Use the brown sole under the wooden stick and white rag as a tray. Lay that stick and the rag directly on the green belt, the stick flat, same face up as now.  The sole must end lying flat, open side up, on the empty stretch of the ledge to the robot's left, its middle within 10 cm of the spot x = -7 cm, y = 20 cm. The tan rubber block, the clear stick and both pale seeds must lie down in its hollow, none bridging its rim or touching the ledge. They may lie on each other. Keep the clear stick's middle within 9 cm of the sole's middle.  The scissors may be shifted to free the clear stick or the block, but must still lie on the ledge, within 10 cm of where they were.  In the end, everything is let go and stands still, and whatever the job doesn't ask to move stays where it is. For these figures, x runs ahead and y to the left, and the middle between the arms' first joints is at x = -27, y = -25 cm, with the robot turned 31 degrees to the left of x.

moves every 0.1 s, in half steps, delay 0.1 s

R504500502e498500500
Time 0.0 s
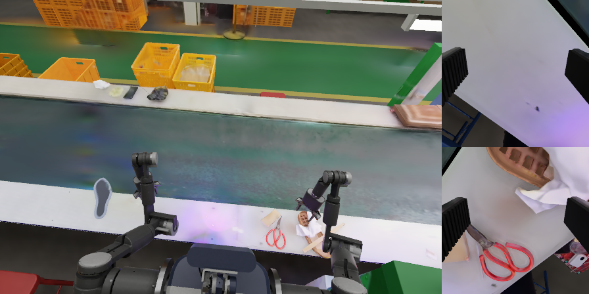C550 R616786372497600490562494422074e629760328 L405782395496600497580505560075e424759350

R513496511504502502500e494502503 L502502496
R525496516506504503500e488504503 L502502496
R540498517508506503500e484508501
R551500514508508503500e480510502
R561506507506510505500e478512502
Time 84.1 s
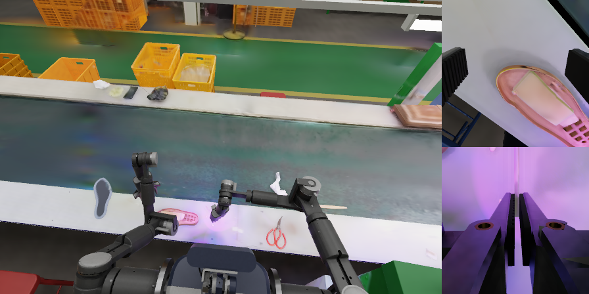C550 R496798371487598517583501556004e587708356 L405782395496600497580505560075e424759350

R438492507501464506500e469520493
R442492507501466506500e471518492
R446492507502464504500e471518492
R448492506503466506500e471516492
R450494504501468506500e473516492
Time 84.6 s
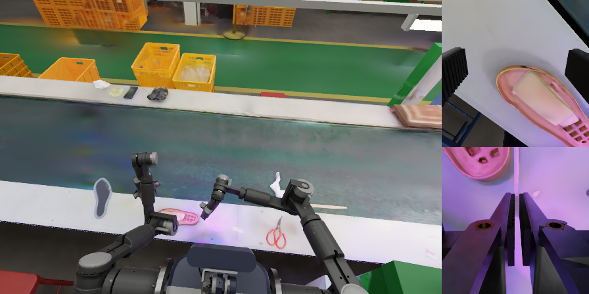C550 R481795374478597513558502581004e580713354 L405782395496600497580505560075e424759350

R456496506502470504500e473516492
R458496504502472504500e475514492
R462496501503474506500e477512492
R466496501503476506500e481512492
R470498501502476504500e479510492
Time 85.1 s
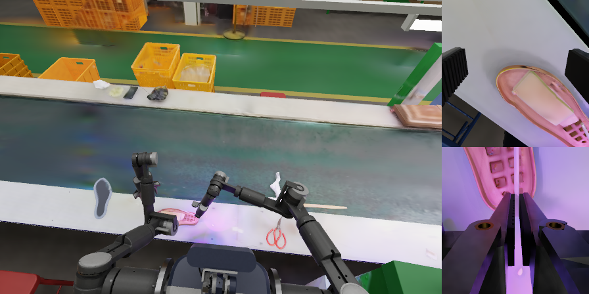C550 R470794376471595508531502595004e574717352 L405782395496600497580505560075e424759350

R472498500502480504500e479510492
R476498500502482504500e483508493
R480500500500484502500e485506493
R482500500500488502500e488506495
R486500499500490502500e492506497
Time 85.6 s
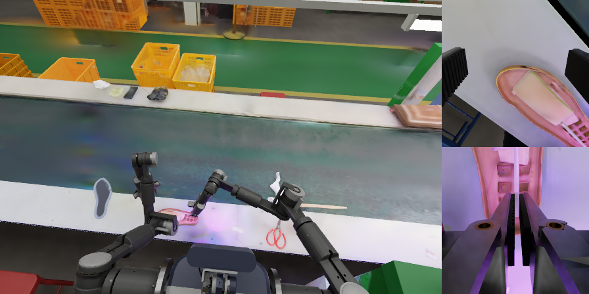C550 R465794376467594505516500599004e570718350 L405782395496600497580505560075e424759350

R490500499500492502500e496504498
R494500499e498502498
Re500502500
hold
hold
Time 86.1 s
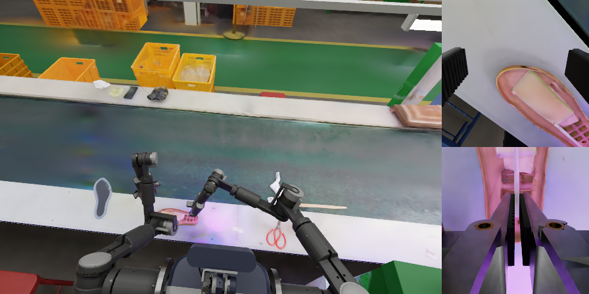C550 R463794376466594504511500599004e569720349 L405782395496600497580505560075e424759350

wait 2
R498522500e500516496
R496562498500498500500e495542486
R496572494e492550483
R497542490e497528490
R497512494
hold
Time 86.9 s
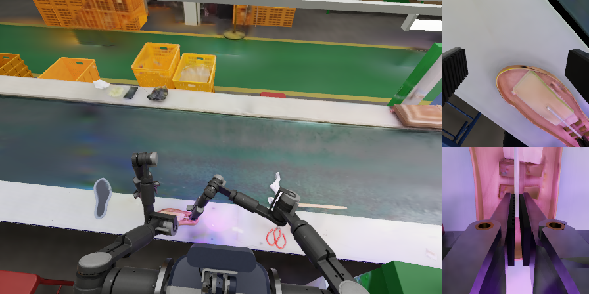C550 R462804376466594503510501599004e568726347 L405782395496600497580505560075e424759350

hold
hold
R500500500500500500514
R500500500500500500510
R500500500500500500508
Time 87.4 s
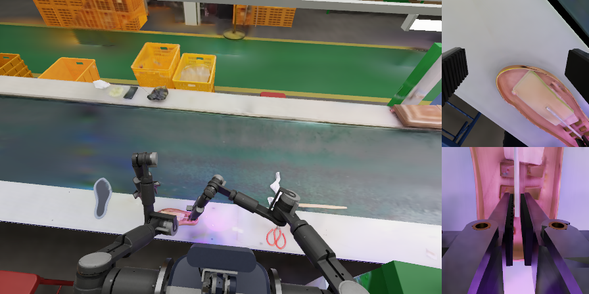C550 R462804376466594503510501599012e568726347 L405782395496600497580505560075e424759350

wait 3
R500492500
R500484500
R500480502
R500478502
R500478500
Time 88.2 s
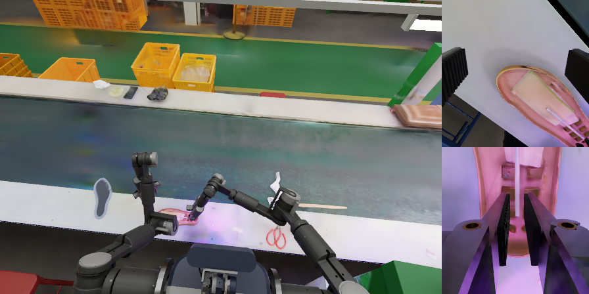C550 R462802375466594503510501599012e568725348 L405782395496600497580505560075e424759350

R500478500
R500488502
R500496502
hold
hold
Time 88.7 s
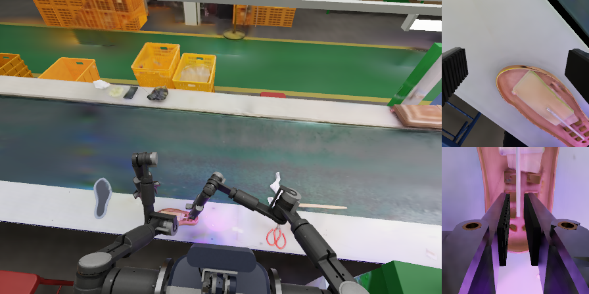C550 R462798375466594503510501599012e569724348 L405782395496600497580505560075e424759350

R515498507e512504503
R558494519498496498500e541516509
R618488538496492494500e579532513
R673484558495494492500e613544510
R719480570497496492500e639550504
R751480569499496490500e652550493
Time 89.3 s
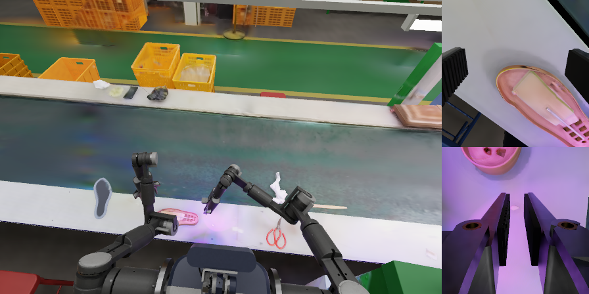C550 R495794385471596498502502600012e588730350 L405782395496600497580505560075e424759350

R760480560501498488500e649542481
R745480543503502486500e634532475
R703482527503504488500e606522473
R630488513501504492500e567514480
R555496505e527506492
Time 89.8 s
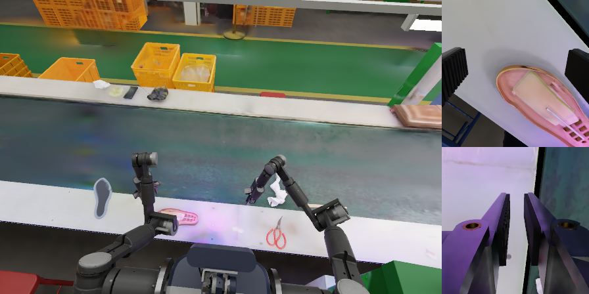C550 R546789394481598499501501600012e616738346 L405782395496600497580505560075e424759350

R510500501
hold
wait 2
L506500505502502500500e500502500
L528504518504510504500e504504496
L561512531506518505500e507510491
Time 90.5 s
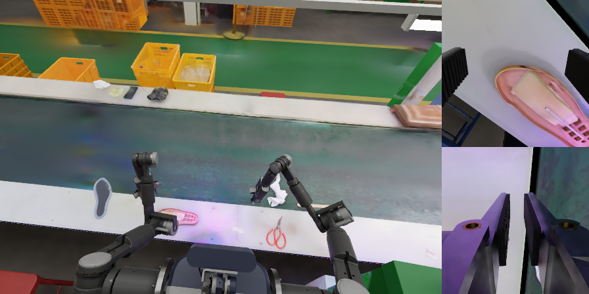C550 R550789394482598500502501600012e619739345 L407781397495600498581505558075e424760349

L596520538508526505500e511514487
L627530533508532503500e515516485
L656540517506536501500e517518483
L678550489502540500500e520518478
L685556460498540498500e522518478
